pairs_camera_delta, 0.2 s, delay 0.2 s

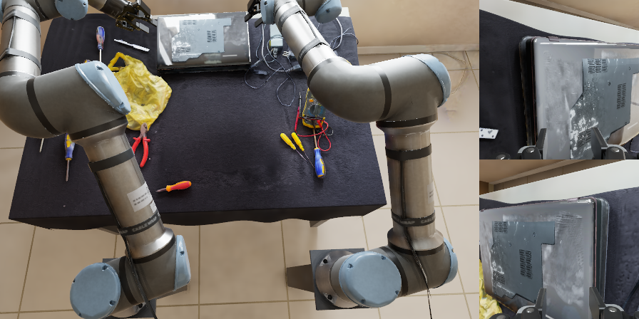R 43 -484 1077, -65 25 72, 76 14 63, 45. L -310 -463 1070, 64 19 75, 77 -21 -60, 45. Camera 953, 0 -35 -94

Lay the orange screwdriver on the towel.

R: position x=+1 y=-1 z=-2 grip=+1 | L: position x=-1 y=+0 z=-1 rotation rx=+0.1 ry=+0.0 rz=+0.0 grip=-1
